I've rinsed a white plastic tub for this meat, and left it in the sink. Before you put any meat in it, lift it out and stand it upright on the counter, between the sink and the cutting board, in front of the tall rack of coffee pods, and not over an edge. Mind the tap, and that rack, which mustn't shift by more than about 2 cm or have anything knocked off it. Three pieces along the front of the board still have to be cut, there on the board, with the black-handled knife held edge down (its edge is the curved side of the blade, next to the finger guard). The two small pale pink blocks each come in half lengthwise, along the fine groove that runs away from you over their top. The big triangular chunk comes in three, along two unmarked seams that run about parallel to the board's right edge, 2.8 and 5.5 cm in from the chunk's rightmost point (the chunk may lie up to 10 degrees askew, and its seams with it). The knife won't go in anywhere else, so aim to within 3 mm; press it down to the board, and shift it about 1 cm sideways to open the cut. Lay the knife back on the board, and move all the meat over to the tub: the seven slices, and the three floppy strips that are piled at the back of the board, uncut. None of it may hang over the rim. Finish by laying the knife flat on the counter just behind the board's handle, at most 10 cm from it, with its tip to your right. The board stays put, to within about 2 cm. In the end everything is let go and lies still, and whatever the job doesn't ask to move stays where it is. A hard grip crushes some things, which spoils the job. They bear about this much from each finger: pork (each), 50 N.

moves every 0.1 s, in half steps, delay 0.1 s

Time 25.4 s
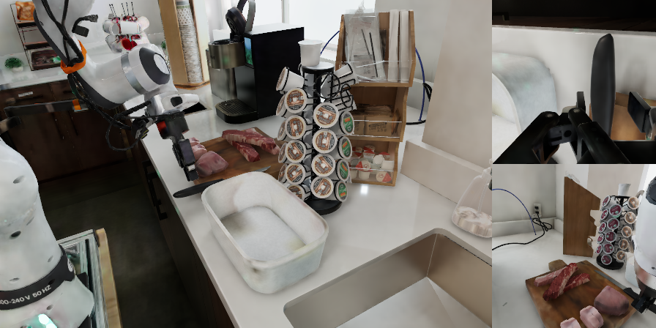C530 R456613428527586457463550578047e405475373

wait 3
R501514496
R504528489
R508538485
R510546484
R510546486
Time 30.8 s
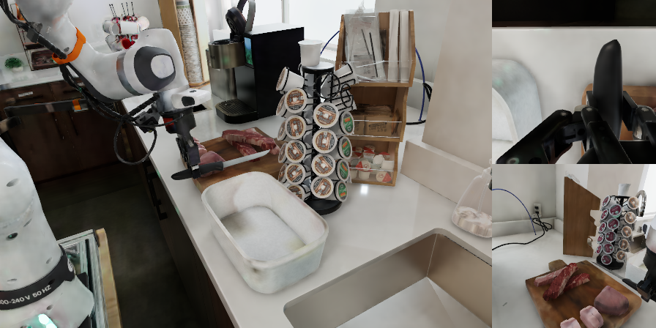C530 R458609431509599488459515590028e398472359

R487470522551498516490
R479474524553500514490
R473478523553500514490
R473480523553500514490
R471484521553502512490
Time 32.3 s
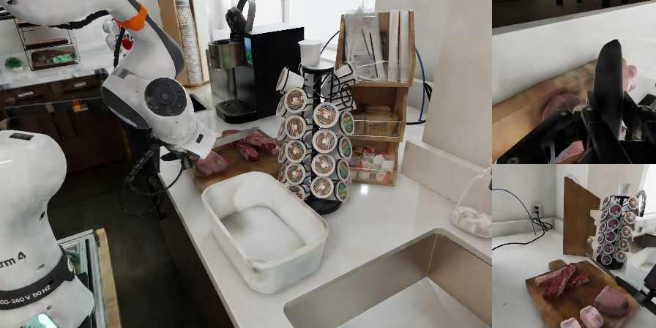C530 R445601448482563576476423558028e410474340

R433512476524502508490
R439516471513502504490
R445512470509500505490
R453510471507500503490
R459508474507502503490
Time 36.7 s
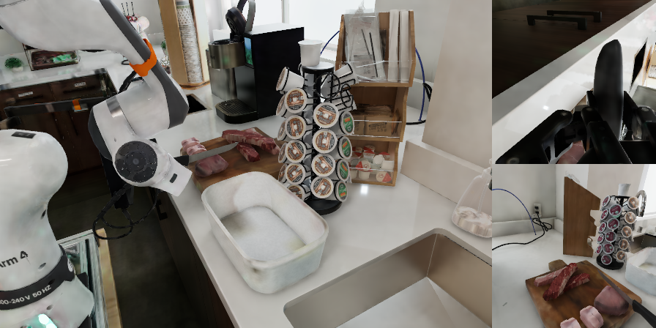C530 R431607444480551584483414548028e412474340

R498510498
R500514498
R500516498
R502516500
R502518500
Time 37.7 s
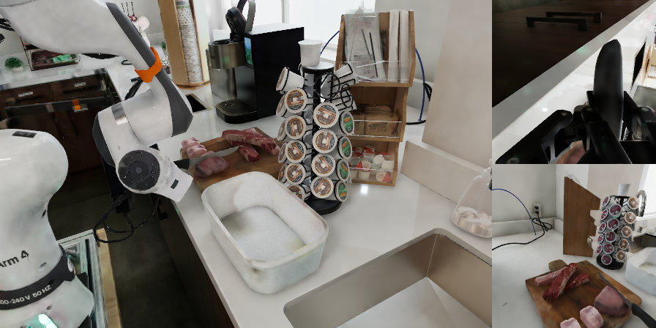C530 R431610444479549585484413547028e412473348

R501530496
R501534494496500499490
R503540493494500501490
R503542491492500503490
R504544487489500506490
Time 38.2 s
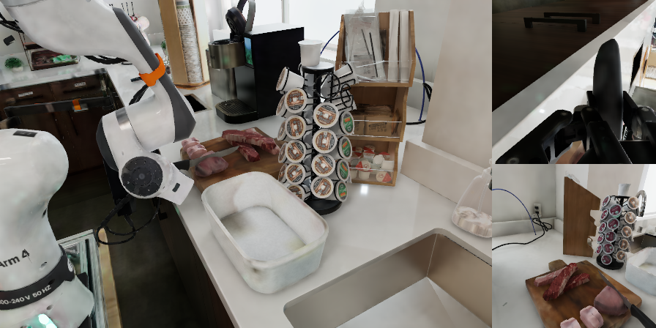C530 R430612445478547585485412545028e412473355

R504542485487500508490
R505542483485502510490
R505534483487502508490
R504524487491502506490
R504512487
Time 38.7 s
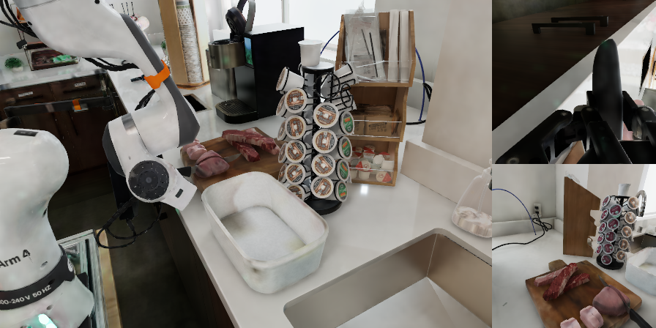C530 R431617444476551583489414549028e411474364

R504504485
R505500481
R506498477
R505498481
R502498486
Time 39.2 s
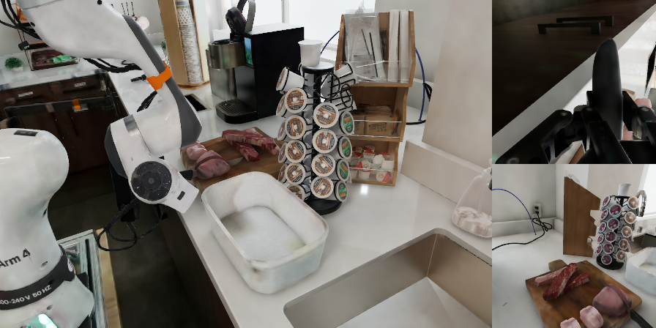C530 R432618442476552582489414551028e411474364

R498476490502500500490
R497456492
R497436494503500495490
R498418498507502495490
R492406499509502494490
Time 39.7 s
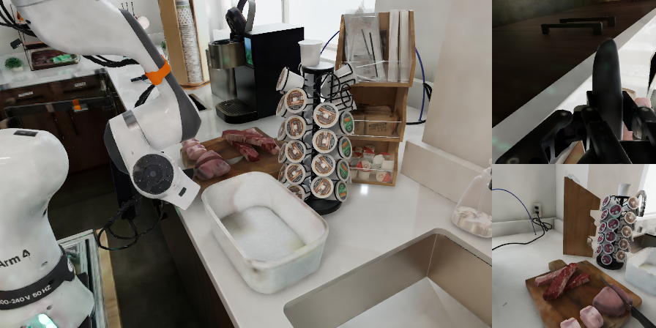C530 R433614442476554581487416552028e412474355

R488404498509502494490
R482428513509500494490
R479454524509498494490
R476482528505496495490
R478502526499496496490
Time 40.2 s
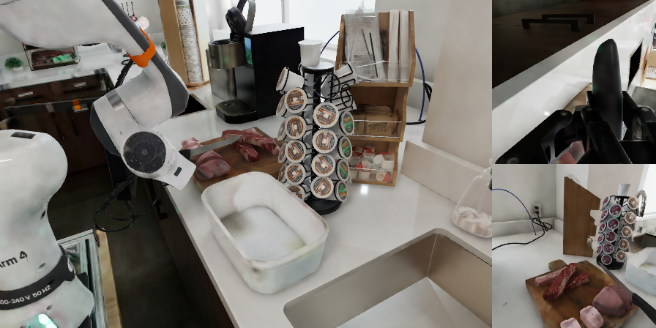C530 R431603446477550584486413548028e412475337

R482508525499494494490
R491510522499496492490
R499514516499496492490
R500518510501498494490
R499520508501498494490
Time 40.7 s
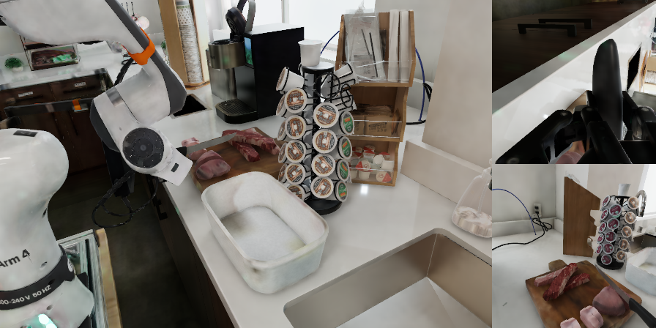C530 R429604449475550583485414548028e412474341

R501524506501498494490
R503522506501498494490
R505516503501498494490
R504510501501500494490
R504506501501500494490
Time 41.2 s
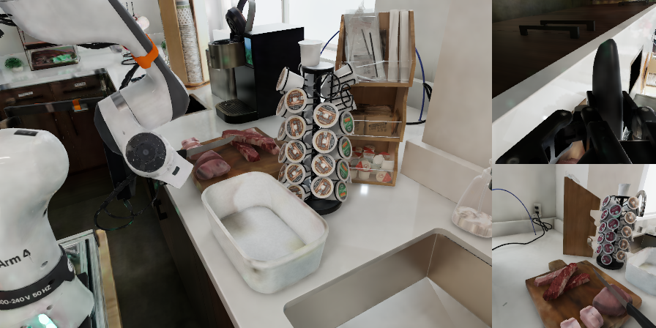C530 R428607450474551582485414548028e412473348

R504502501501500494490
R504500501501500494490
hold
hold
hold
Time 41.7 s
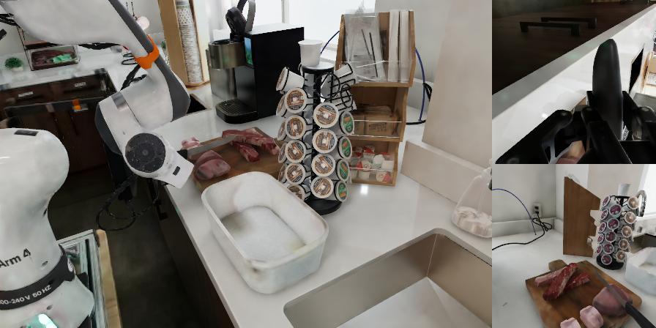C530 R429607451476550583483414547028e412473349

hold
hold
R498502500496500503490
R496504503495500505490
R497504507493500507490
R498504511492502511490
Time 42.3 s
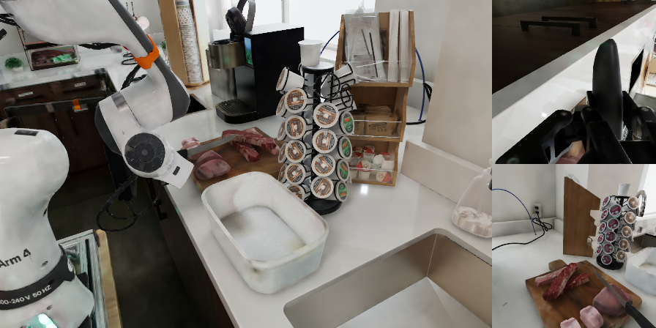C530 R429607451476551583483414548028e412473349

R497502509493502509490
R499502506495500507490
R498502502495500505490
R498502500497500505490
R498502500497500505490
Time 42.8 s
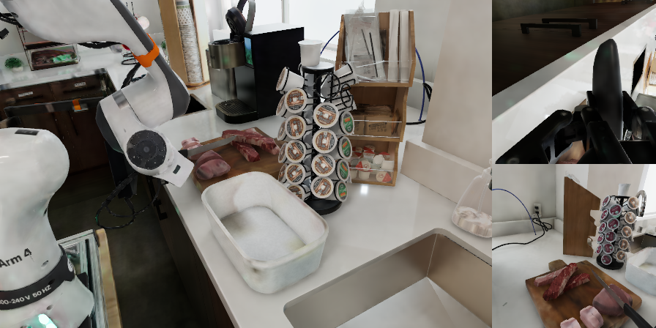C530 R429607452475552582484414549028e412473350

R498502500497500505490
hold
hold
hold
hold
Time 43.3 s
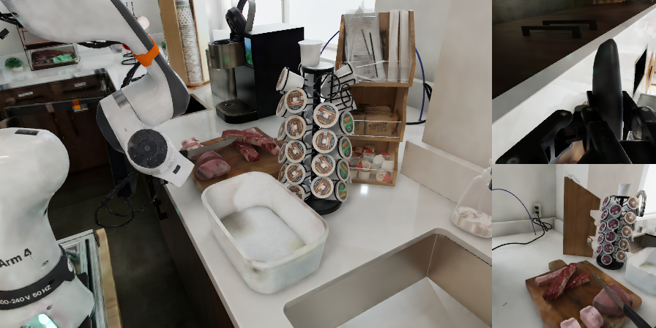C530 R428608452474552581486415550028e412473351

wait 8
R502502500
R502504500
R502508500
R502510500
R502512500
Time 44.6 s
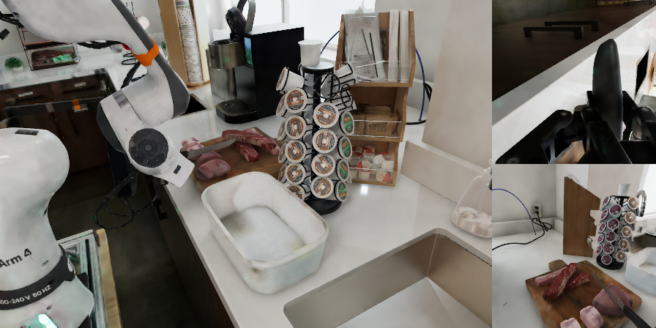C530 R428609451474553581486415551028e411473352

R500512502
R501512504
R503514506
R505516505
R505516505
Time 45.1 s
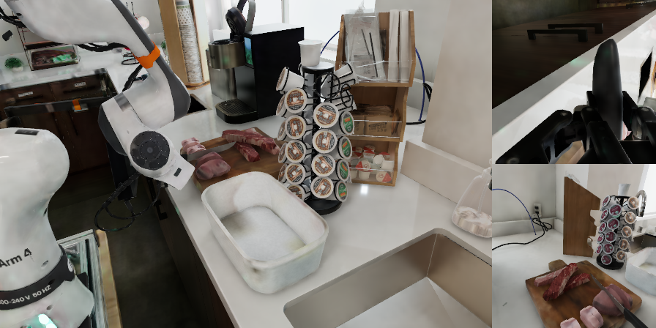C530 R428611451473553580486415552028e411473355

R507518505
R507520503
R506522501
R506526501
R506532499500502502490
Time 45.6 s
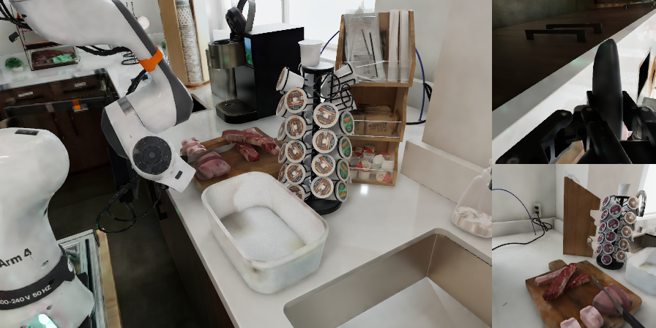C530 R428612452472552581486414550028e410473360

R506538497497502505490
R505540495495502507490
R507544493493504507490
R507542491491504509490
R508542489488506512490
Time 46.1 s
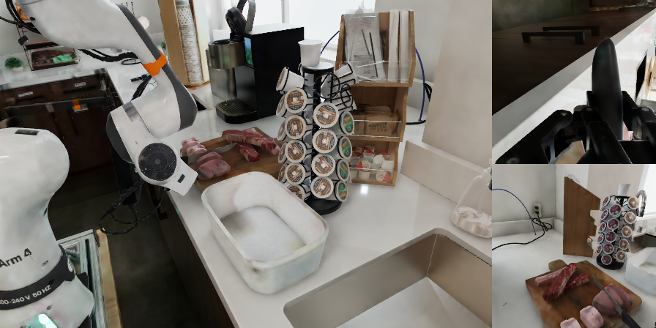C530 R427614453470550581488413548029e409474367

R508536487490506512490
R505522493495504507490
R505510495
R507500495
R509500491
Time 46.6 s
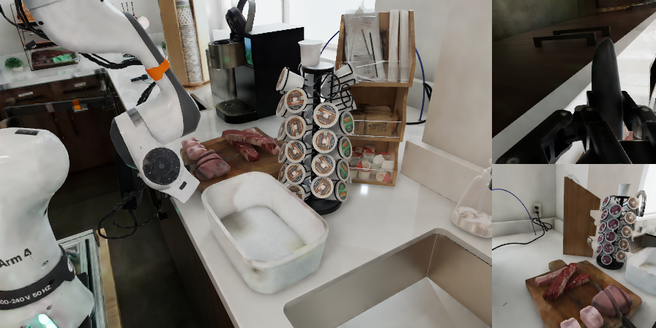C530 R428618451469553579492416553029e408475373

R508498487
R509498482
R509498480
R507498483
R506498485
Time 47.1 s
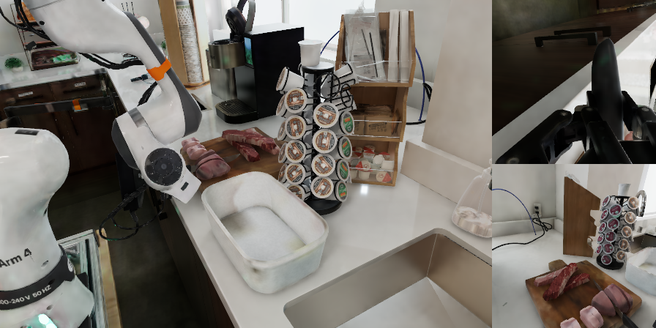C530 R429618450469553579492416553029e409475371

R504478489
R501460492502502500490
R499440494504504497490
R496420503508504497490
R491408508510504496490
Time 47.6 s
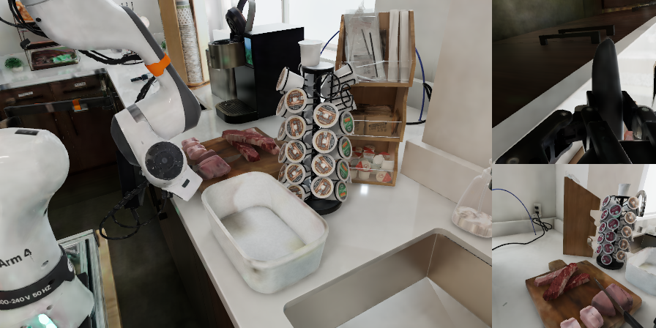C530 R430615448470556578490417555028e410474363

R487402508512502496490
R473424533512490498490
R462446553510482498490
R462474555506480499490
R462500557502478500490
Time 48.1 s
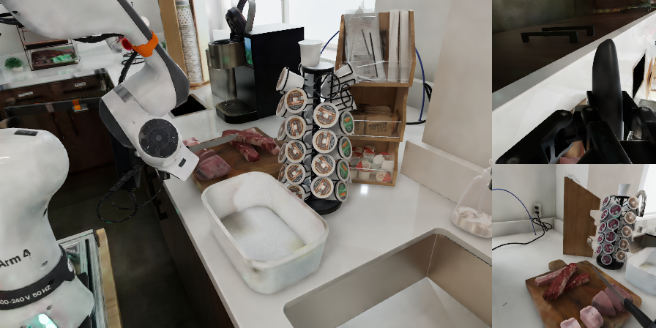C530 R428603453468552579486415550028e412473348

R466514556500478500490
R474524551498480500490
R479528544498482498490
R484526539498484498490
R487520532498488500490
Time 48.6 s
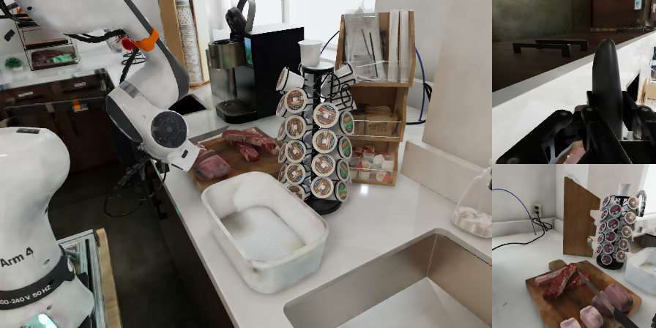C530 R424605460460552576481415548028e410473357

R492518524500492500490
R493518517
R494518513
R494520513
R496518515
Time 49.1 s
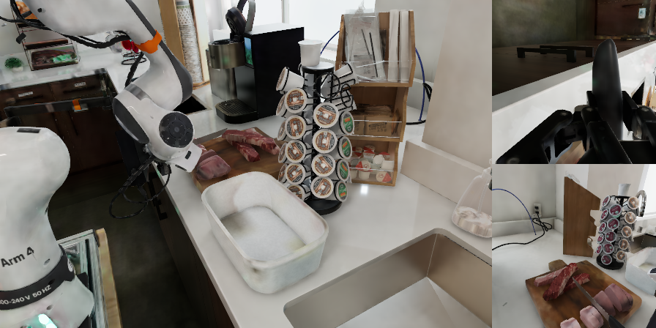C530 R423609461457553573479415549028e408474367

R498512514
R498506514
R499500516
R497498517506500497490
R497496517506500497490
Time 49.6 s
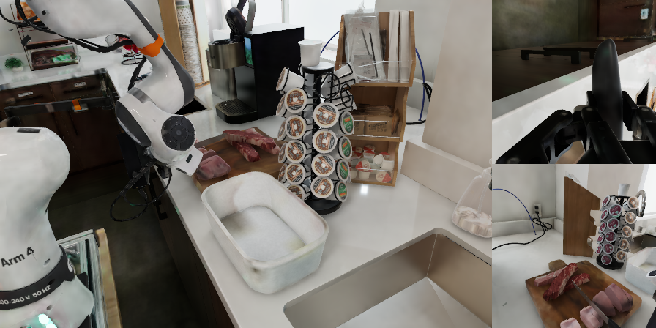C530 R423610462457553573479416550028e407474370

R496498513
R497500507
hold
hold
hold
